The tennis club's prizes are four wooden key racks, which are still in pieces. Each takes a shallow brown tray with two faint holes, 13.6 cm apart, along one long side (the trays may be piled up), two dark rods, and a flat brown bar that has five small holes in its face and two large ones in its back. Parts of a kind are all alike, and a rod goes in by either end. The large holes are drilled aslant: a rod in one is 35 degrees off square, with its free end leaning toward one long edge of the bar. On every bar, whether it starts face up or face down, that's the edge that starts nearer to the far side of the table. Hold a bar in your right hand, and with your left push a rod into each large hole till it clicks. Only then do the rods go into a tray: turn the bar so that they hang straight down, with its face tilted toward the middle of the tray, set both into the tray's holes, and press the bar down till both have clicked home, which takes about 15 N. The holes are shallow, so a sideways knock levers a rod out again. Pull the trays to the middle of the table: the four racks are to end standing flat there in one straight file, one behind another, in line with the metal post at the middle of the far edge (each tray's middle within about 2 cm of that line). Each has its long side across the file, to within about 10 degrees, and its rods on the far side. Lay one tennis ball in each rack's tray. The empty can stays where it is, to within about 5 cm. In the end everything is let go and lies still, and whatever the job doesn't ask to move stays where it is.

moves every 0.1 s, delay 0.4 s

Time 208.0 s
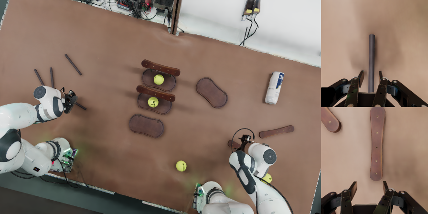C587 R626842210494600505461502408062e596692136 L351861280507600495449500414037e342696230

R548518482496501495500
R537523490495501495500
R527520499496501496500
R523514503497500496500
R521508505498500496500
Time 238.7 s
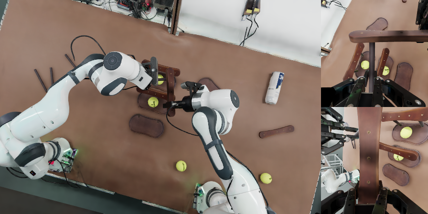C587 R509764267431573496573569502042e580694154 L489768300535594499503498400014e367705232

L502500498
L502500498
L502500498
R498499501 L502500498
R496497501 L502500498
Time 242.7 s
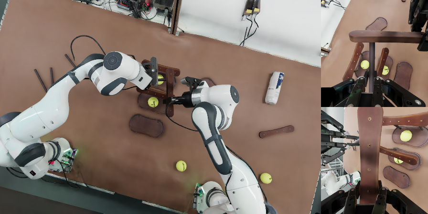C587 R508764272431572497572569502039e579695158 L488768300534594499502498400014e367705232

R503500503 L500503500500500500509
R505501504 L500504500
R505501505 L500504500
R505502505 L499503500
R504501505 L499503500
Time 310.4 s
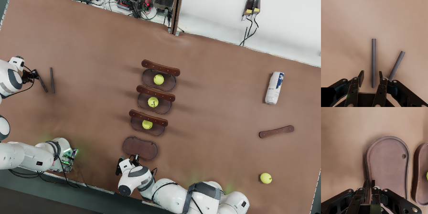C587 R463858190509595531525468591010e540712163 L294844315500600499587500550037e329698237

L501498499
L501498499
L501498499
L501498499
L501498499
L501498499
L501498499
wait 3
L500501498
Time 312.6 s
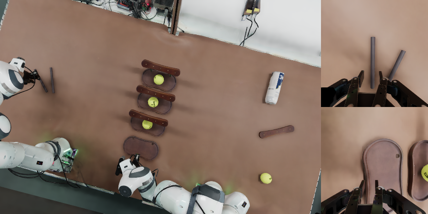C587 R465852191508595531531468590030e545708161 L295848314503600499586498550037e329699239

R577501542497527510500 L493521513
R575501540497528510500 L494519512
R574499538498528509500 L495517511
R574498536498528509500 L495516510
R575497534499529509500 L496515510
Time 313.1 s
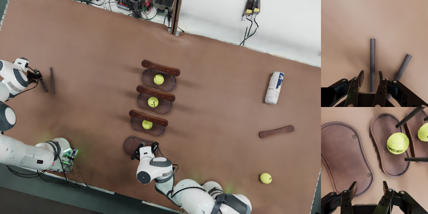C587 R492844209509596527557472577062e560699156 L294856316502600499586499550037e330704247

R576497533499529509500 L496515510
R577497531499529509500 L496514509
R578497529499528509500 L496513509
R579497527498528508500 L496512508
R581497526498528508500 L496511508
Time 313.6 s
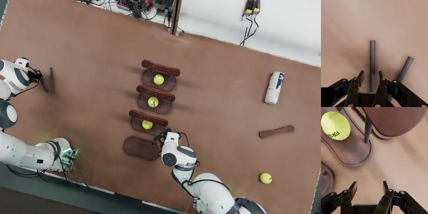C587 R522844225508597522584481551062e571695155 L294858317502600499586499550037e330705250

R582497523499528507500 L496511508
R582497522499527507500 L497510507
R583497518499528506500 L498508505
R584498516499528506500 L499505503
R585498513498528505500
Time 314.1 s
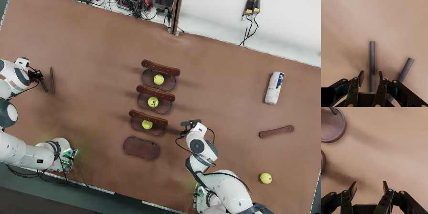C587 R554843235506598516599491514062e579694153 L293859318502600499586499550037e330706251

R586498512498528505500
R587497510497528505500 L500496499
R588497510497528504500 L501496499
R588498507496527504500 L501496499
R589501506496527504500 L501497499
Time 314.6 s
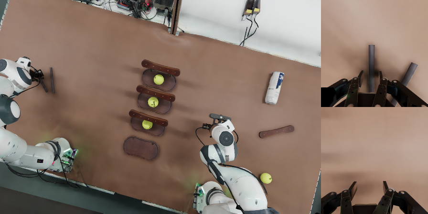C587 R586842240504599513597499475062e585694153 L293862320500600499587500550037e330708254

R590504503495527504500 L501497499
R592507502495527503500 L501497499
R593509499494527503500 L501497498
R593510497494527503500 L501497498
R594510494494527503500 L501498497
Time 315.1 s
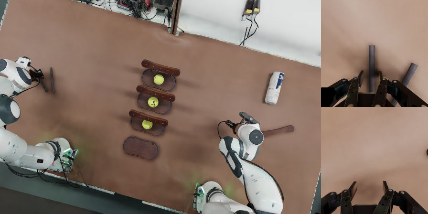C587 R619838239503599510580504440062e591694153 L292862320500600499586500550037e330708254

R594510493494528502500 L501499497
R593512490494528502500 L502500496
R592513489494527501500 L502500496
R582521491494523501500 L501500497
R572528493495520501500
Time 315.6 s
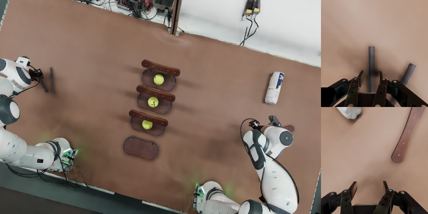C587 R651837234501600506553505415062e598696158 L292861320500600500586500550037e330708254

R551533499495513500500
R534536503496508500500
R520529506496504500500
R514521509497502500500
R512513509
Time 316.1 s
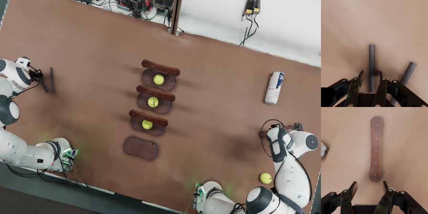C587 R679839227500600503524503403062e606701165 L293861319501600499586500550037e330708253

R511510509
R510509508
R509510507
R508510506
R506509504
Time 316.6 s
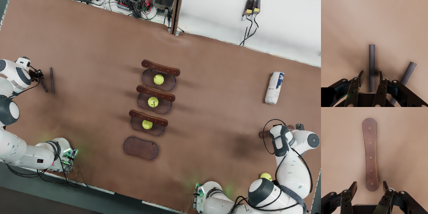C587 R683844226499600500519501402062e610705171 L293861319501600499586500550037e330708253

R503507502
R501503501
hold
R499497498
R499496497
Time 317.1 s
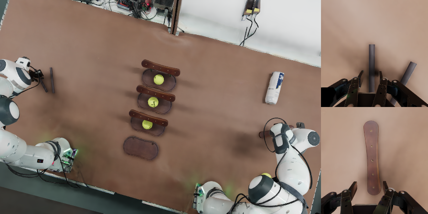C587 R685846228500600500519500402062e611707173 L293861319501600499586500550037e330708253

R499496497
R498496498
R497497498
R497497499
R497497499
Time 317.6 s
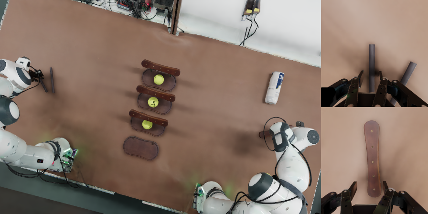C587 R686848229500600499519499402062e611708175 L293861319501600499586500550037e330708253

R497497499
R497497498
R497498498
R498500498
R498501498
R499501498
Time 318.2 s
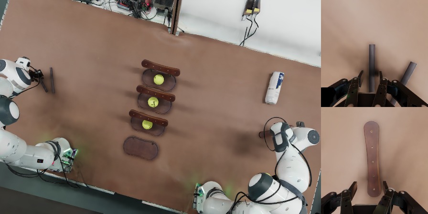C587 R686847229500600499519499402062e611708175 L293861319501600499586500550037e330708253

hold
hold
hold
hold
R501505500
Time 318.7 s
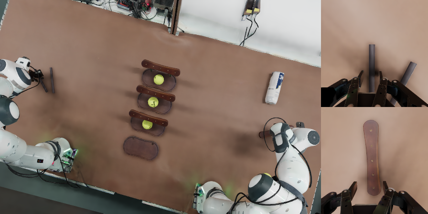C587 R685847228499600499519499402062e611708174 L293861319501600499586500550037e330708253

R501509500
R501516499
R502523499501499499500
R503528500
R504532500500497499500
R505531501
R506530501
R507526502
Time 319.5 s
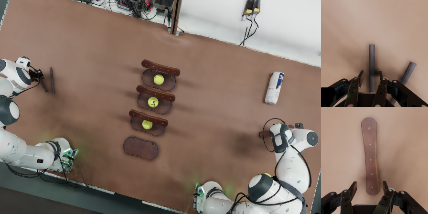C587 R684848227499600499518500402062e611708175 L293861319501600499586500550037e330708253

R507523503
R507520503
R507518504
R507517504
R507516505
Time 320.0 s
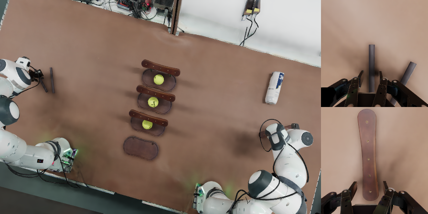C587 R684855226499600499519499402062e612710177 L293861319501600499587500550037e330708253

R507515505
R507515505
R507514505
R507513505
R507512505
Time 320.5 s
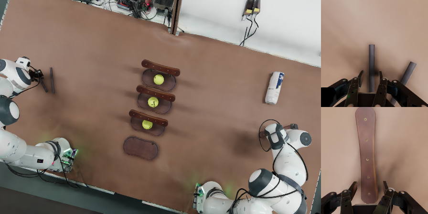C587 R684858225499600499519499402062e613712179 L293861319501600499587500550037e330708253

R507512505
R507511505
R506508504
R505504504
R503501503
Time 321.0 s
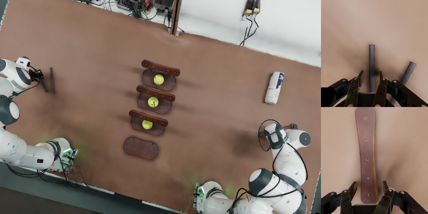C587 R684859225500600499520499402062e614712179 L293861319501600499587500550037e330708253

R500498502
R499497500
R498497499
R498498499
R498498499
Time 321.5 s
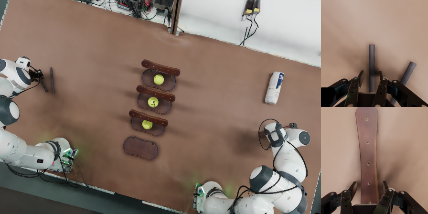C587 R686862227500600499521499402062e616715181 L293861319501600499587500550037e330708253

R498498499
R498498499
R498498499
R498498499
R498498499
R498498498
R498498498
R497498498
R498498498
R497498498
R497498498
R498499498
R498499498
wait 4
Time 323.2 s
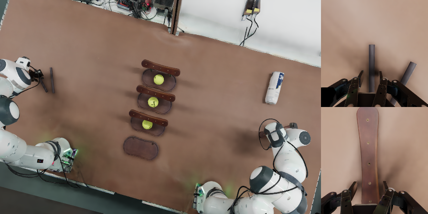C587 R686862227500600499521499402062e616714181 L293861319501600499586500550037e330708253

hold
R501500501500499500460 L500501500500500500464
R501500501500499500460 L500501500500500500464
R501500501500499500460 L500501500500500500465
R501500501500500500460 L500501500500500500481
R501501500500500500460 L500501500500500500487
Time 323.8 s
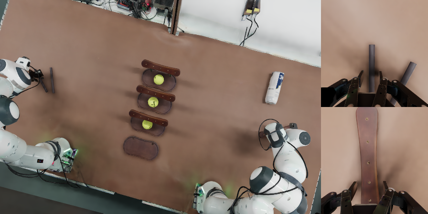C587 R685861226499600499521499402062e616714180 L293861319501600499586500550037e330708253

R501501500500500500460 L500501500500500500487
R501501501500500500460 L500501500500500500487
hold
hold
hold
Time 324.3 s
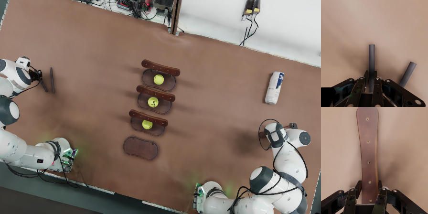C587 R685861226499600499521499402041e616714180 L293861319501600499586500550014e330708253

hold
R500489501 L501489500
R499478501 L503478499
R487456505500496501490 L515456496501504500490
R476436507500494502490 L529436493501508498490
R456428511499489504490 L553428487502514496490
R441427512500487505490 L570428478502518493490
R428437511500485506490 L583440471503522492490
R422448511500484506490 L588450468502525491490
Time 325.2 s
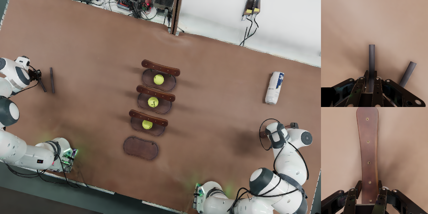C587 R684857228498600500523500403041e614711178 L292857320498600498588503548014e330706250

R420456511500483507490 L589459468502526491490
R421461512500483507490 L589463470502527492490
R423462513501482506490 L588465473502529492490
R425462514501481506490 L586465474502530492490
R425461515502481506490 L584464475502531492490
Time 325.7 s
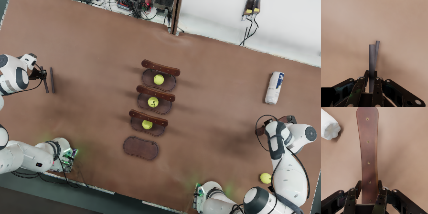C587 R662833236488599500540505409041e603700164 L316836316503600497597498526014e330695229

R425460516503481507490 L583464475503530492490
R424460518505482508490 L584464474503530491490
R424459519506482508490 L585463473504529490490
R425459520506483508490 L586463472504528489490
R425458522506483509490 L587462472504528489490
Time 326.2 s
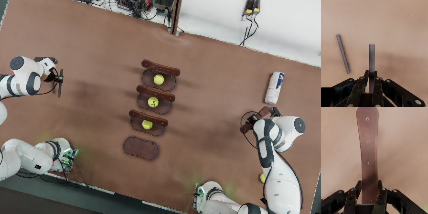C587 R631819242478597497560511421041e595695154 L347826309508600495599491491014e328692215

R425458524506483509490 L587461471504527489490
R426458525506483509490 L587460471504527490490
R427459526507484508490 L587459470504526490490
R427459526507484509490 L586459469505525490490
R426459527508484509490 L585459467505525490490
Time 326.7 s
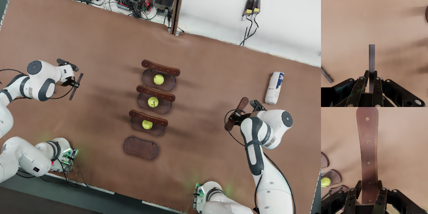C587 R601805249467594496575524438041e590692147 L377815301513599496589487457014e328691209

R426459527508484509490 L584459466505525491490
R426460527508484509490 L584459465506524491490
R426461528508484509490 L584459465506524492490
R426462530508484509490 L585460465506524492490
R426464532508485509490 L586462466506524493490
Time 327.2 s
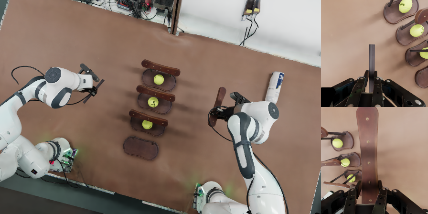C587 R572790257456590496582539459041e587692147 L408804292518598498571486431014e329691206

R426467535509485509490 L587465467505524494490
R426468536509485509490 L587466469505524494490
R431471535508486509490 L585468473505523495490
R435473534507488508490 L582469476505522496490
R448478530506490507490 L577471481505520497490
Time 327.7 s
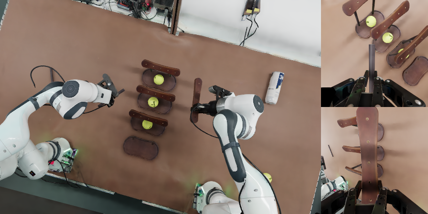C587 R545776262447585496583551480041e584692148 L434791281524597502550490414014e332691205

R458483527505492506490 L573472486505518497490
R474490522503495504490 L567475492504515498490
R487496518501498502490 L562477495503512499490
R494499514 L550481499502509499490
R497501512 L541484500502507499490
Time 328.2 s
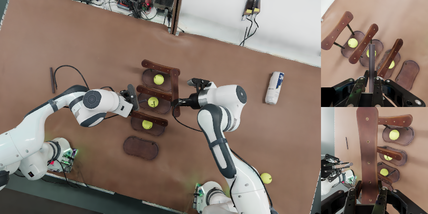C587 R518763270438578495579562502041e581695156 L466779270530595503524495403014e344692211

R498501511 L527488500501505499490
R498501511 L516490498501504500490
R498501510 L509492497501503500490
R498501508 L506492496501503500490
R499501504 L505492495
